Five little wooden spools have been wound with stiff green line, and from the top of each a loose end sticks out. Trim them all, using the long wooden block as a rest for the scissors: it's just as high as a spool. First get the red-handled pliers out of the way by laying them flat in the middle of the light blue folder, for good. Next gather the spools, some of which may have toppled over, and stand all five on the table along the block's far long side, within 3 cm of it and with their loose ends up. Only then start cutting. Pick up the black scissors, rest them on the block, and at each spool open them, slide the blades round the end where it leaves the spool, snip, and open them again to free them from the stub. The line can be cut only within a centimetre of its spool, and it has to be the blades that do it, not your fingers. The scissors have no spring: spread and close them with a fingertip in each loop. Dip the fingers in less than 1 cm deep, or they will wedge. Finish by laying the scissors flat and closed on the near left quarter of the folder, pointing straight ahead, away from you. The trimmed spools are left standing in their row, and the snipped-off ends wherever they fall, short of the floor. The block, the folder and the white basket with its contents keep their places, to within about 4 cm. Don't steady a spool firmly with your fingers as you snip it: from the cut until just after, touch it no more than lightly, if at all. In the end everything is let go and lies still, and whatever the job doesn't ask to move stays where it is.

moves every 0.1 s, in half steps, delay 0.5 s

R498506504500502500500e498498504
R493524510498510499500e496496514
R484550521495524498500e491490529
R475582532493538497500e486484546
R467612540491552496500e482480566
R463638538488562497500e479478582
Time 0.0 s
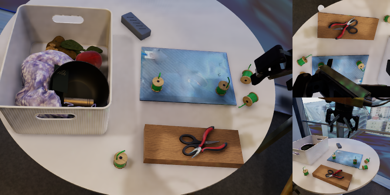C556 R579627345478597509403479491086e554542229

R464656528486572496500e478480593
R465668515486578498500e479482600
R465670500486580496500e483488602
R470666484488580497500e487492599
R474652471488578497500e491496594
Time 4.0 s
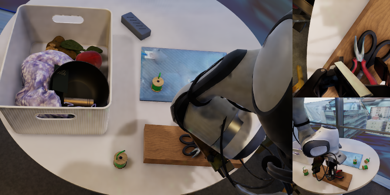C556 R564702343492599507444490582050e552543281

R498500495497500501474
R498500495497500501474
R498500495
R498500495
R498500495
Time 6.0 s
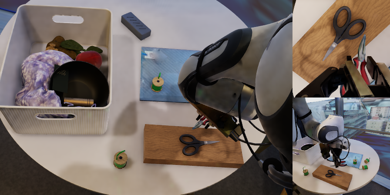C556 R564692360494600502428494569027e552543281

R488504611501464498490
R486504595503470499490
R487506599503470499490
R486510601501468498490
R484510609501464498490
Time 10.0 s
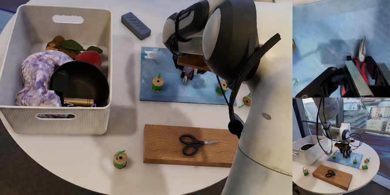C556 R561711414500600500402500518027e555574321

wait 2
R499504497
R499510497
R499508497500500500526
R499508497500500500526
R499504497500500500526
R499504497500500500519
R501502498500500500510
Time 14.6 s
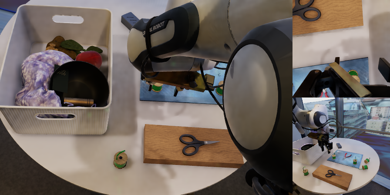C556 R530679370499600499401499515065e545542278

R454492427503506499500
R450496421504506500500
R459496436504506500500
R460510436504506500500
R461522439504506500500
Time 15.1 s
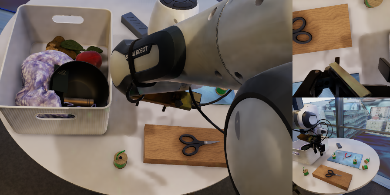C556 R522679356500600498401500516065e542539268

R460532438503506499500
R464528449503506499500
R468528459503506499500
R472526470502506501500
R476528476
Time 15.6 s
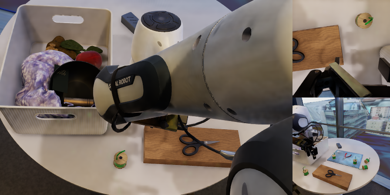C556 R514683345500600499401500516065e541539263

R476526481
R479522484
R479518488
R480514491
R480514491
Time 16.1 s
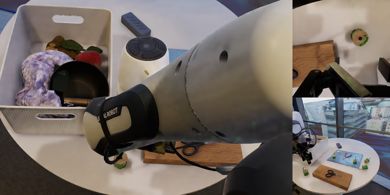C556 R511688338500600500401500516065e540539263

R480514491
R481514489
R484510493
R486506496
R489502500
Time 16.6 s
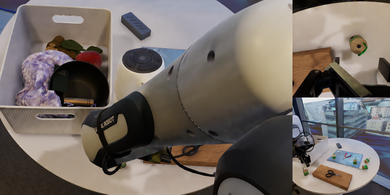C556 R509692335499600500401499517065e539539266

R488498501
R490498502
R490498502
R494498504
R498498504
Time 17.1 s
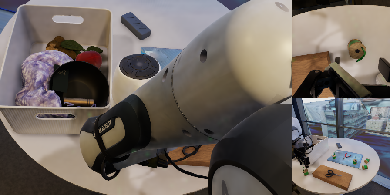C556 R508694334499600500402499517065e539539267

R500498504
R502498505
R500500504
hold
hold
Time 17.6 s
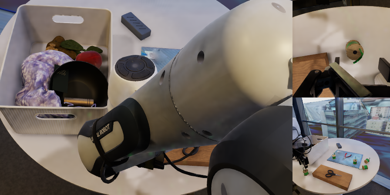C556 R506693333500600500402500518065e538539267

hold
hold
hold
hold
hold
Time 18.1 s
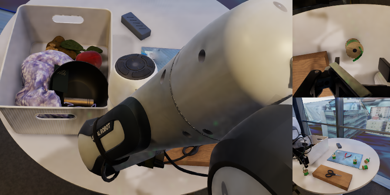C556 R506693334500600500402500519065e539539268

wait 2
R503512499
R503528499
R502548501
R500566504
R500576504
R499580506
R497566507
R493552506
R489532506
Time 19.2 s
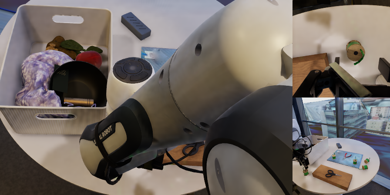C556 R507699333501600501402501517065e538541275

R487516505
R489504504
R491498505
R494498504504500502460
R495498502504500502460
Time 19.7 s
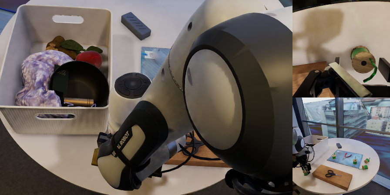C556 R508709334501600499402501518065e538545287

R496498500502500501460
R496498498501500503460
R499498497499500502460
R499500497499500502462
R502500496500500500462
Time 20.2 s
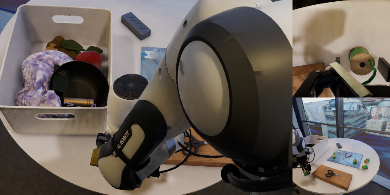C556 R507710334501600500402501518049e537547289

R502500496500500500462
hold
hold
hold
hold
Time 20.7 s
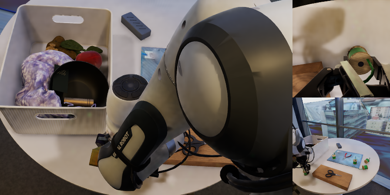C556 R506710335500600501402500518038e537546289

R501480498
R501460498
R516420509500506500490
R532386521499508497490
R559396539500512496490
R574420550501514494490
R582452556500516496490
R563476541497512497490
R556488551495512498490
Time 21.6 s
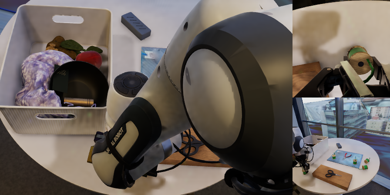C556 R507702337498600500403498523038e538544283

R549492563494512499490
R550494579494514499490
R542500569494510499490
R539504574494510499490
R534506581493510497490
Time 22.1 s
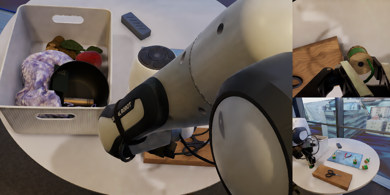C556 R519694346499600503406499533038e541541275

R536504592493512497490
R529504578493510497490
R529522577493512497490
R526536569493512497490
R524540559493512497490
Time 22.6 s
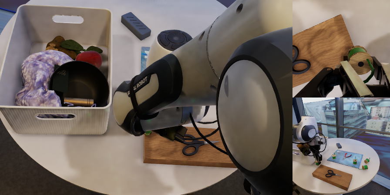C556 R526693358499600503409497542038e544543281

R515550540493508497490
R509550524495506498490
R505546513
R503538508
R502532505
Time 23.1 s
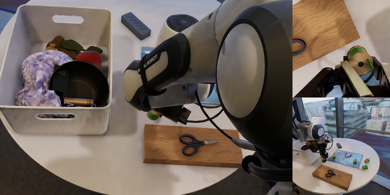C556 R530696369499600502412498548038e546546289

R502526505
R501522507
R502520505
R501518503
R500518500
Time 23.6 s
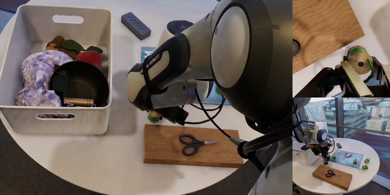C556 R531704369499600500414499551038e547550297

R500516500
R499512502
R501508503
R500504504
R502502505
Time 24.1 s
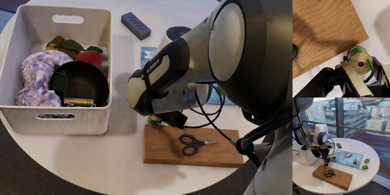C556 R531707369498600500414499551038e547552300

R502500505
R500500504
R500500504
R500500504
R500500504
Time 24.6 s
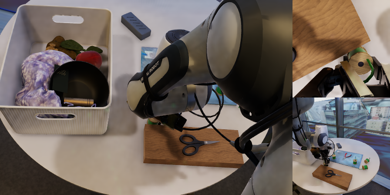C556 R531709368499600500414499551038e547552301

R500500504
hold
hold
hold
hold
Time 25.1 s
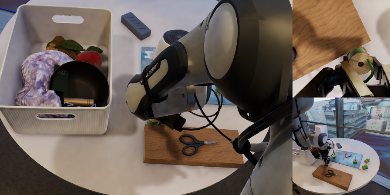C556 R531709368500600500414500551038e546552301

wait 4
R500504500
R501508498
R500508500
R500506500
R501502503500500500514
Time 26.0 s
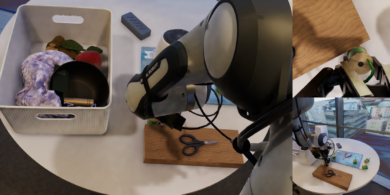C556 R531709369500600500414500551038e546553301

R502502501500500500508
R502502501500500500508
hold
hold
hold
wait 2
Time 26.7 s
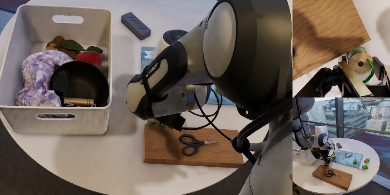C556 R531710369500600500414500551046e546553301

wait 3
R500482500
R500462500500498500500
R500428504500490500500
R500398504500482500500
R501394513498470499519
R504402519497460501519
R506428527496452500517
R506454531495448502508
R504474535493448501500
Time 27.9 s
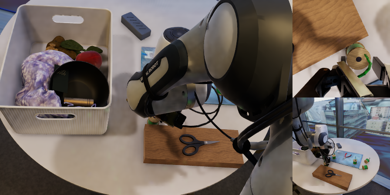C556 R531703372500600502411500546047e546551298

R504488539492446503500
R502496545492446503500
R500502548492444503500
R501504551492444503500
R501504553493442501500
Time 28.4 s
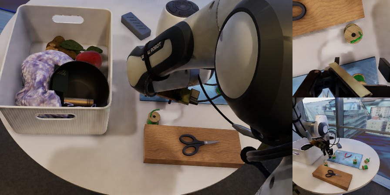C556 R532692379502600503402501521065e547548293

R502504554495442502500
R503504552495444502500
R503502537495458502500
R503502532493464501500
R501500527493468501500
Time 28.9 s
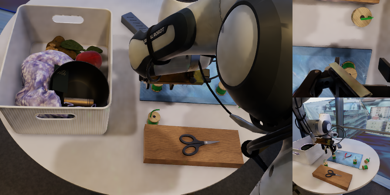C556 R533692389501600503401501484065e549551298

R500498524496468500500
R501498522496472500500
R502498514495480502500
R501498512495480502500
R502496514495480502500
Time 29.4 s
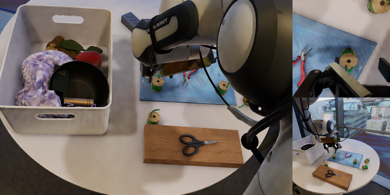C556 R533692396500600502407501462065e551554303

R502496514495478502500
R501496513495480502500
R501496507495486502500
R501496503495490502500
R501496498495494502500
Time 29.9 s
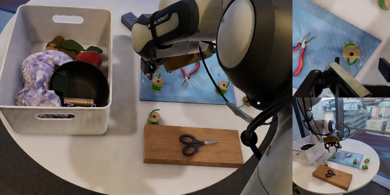C556 R533693400501600502413502451065e551556306

R500496496495494502500
R500496496495496502500
R501496494496496500500
R502496496
R501496498
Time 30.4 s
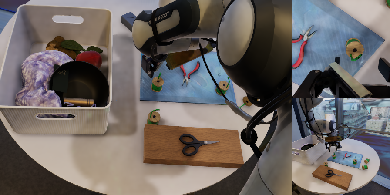C556 R533693402500600502417501445065e552558307

hold
hold
hold
hold
R500516500
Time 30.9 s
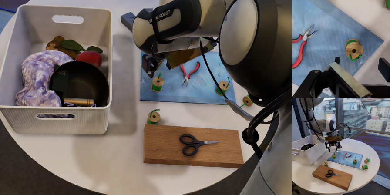C556 R534692401500600500417500444065e553558307

R502530501
R501550503
R502566505
R501574512
R500576515505504502500
R499562517506504501500
R497548516506504501500
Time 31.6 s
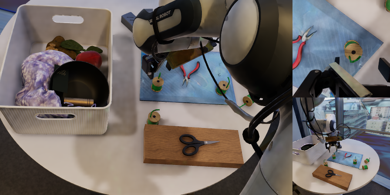C556 R533696400500600498418499442065e554560309

R497528516507504499500
R495512515507504499500
R495504515507504499500
R496500514508506497500
R497500512507506499460
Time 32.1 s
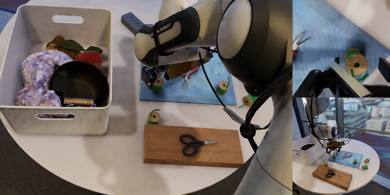C556 R534707400499600497419497442065e555564314

R498502510505506498460
R497502507505504498460
R498502504503502499460
R500500500503502499460
R501500498500500500462
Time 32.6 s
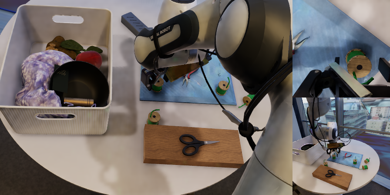C556 R534708401499600498418498442058e555566315

R502502496500500500462
R502502496500500500462
R502502496
R502502496
R502502496
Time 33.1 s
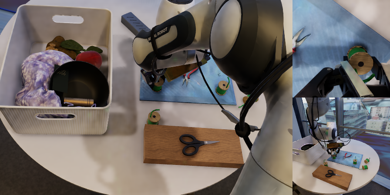C556 R534708402500600500418500443039e554566316

R502500496
R503484493500508500490
R506468487500518500490
R511462476500532500490
R513454466500542500490
R515456456499550502490
R516462450499554502490
R515470447499556502490
R514478445499558502490
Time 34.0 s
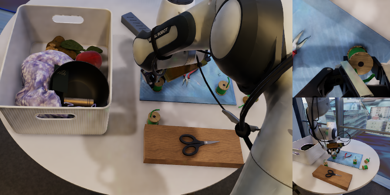C556 R534708401500600500414500449039e553565314

R512482444499558502490
R511484446499558502490
R511484446501558503490
R512482448500558504490
R511482446500558504490
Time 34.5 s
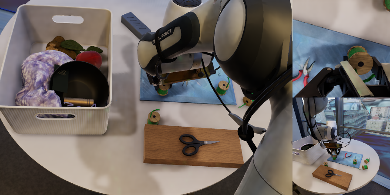C556 R539705395501600500402501479039e552560310

R513482447498558504490
R511488441499556502490
R510490439499554502490
R502490451501540503490
R498492455501528503490
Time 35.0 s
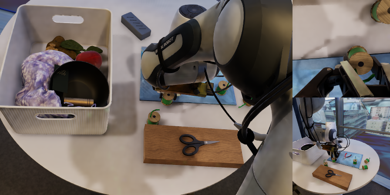C556 R543706386501600500401501515039e551557306

R496492461501520503490
R494494464498516504490
R494494469498514504490
R494492473499512502490
R495492478499510502490
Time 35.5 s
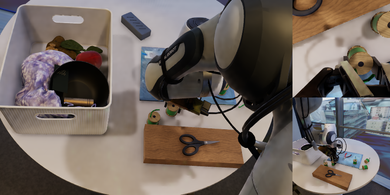C556 R546707377501600500409501542038e550554303

R492492479499506502490
R491494481
R491494481
R492494483
R491494485
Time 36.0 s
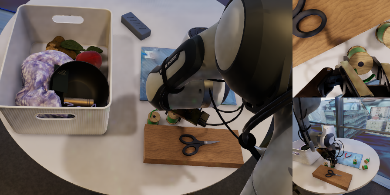C556 R547709372501600500413501549038e550553302

R493494486
R492494488
R491494490
R494494493
R497494497
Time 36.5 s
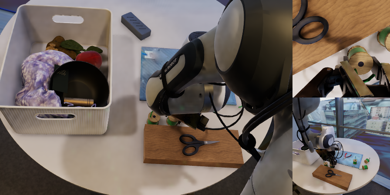C556 R547710371501600501413500550038e550553301

R500494500
R502494501
R503494503
R503496503
R501498503
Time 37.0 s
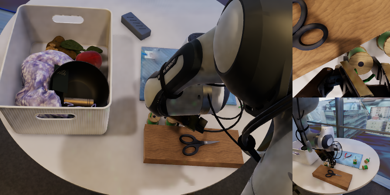C556 R545710369500600500414500551038e549552301

hold
R501502503
R501502503
R501502503
R501502503
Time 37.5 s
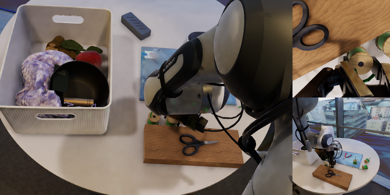C556 R545709369500600500414500551038e549552300

R502506505
R504510506
R504510506
R502512505
R503512503500500500514
R503512503500500500508
R503512503500500500508
R503512503
R503512503
R502510505
R502506505
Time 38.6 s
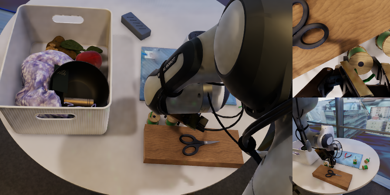C556 R546708369500600500414500550044e549552300

R502502505
hold
hold
hold
R500480500
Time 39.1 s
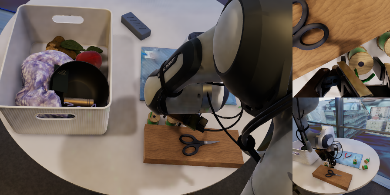C556 R546710369500600499414501551046e549553301

R500460500
R506420505502494501500
R513384506500490500500
R533388515497484501519
R550404525497478501519
R561432531497476501517
R566462538495474502508
